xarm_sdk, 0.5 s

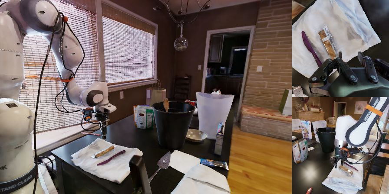R 411 161 101, 2 2 -100, 36 93 3, 51. Camera 12 -601 533, 70 68 -22, 70 -71 1
arm.set_servo_cartesian([410.9, 161.0, 101.2, 178.3, 0.6, 158.9])
arm.set_gripper_position(491)

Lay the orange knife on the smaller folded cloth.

arm.set_servo_cartesian([445.1, 328.7, 88.5, 180.2, -0.1, 130.3])
arm.set_gripper_position(492)
